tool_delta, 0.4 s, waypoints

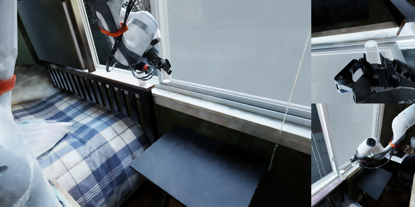R 19 283 817, 49 78 39, -64 2 77, 44. Camera 493, -5 48 87, 99 11 0

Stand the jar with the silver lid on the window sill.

R501509588500500501460
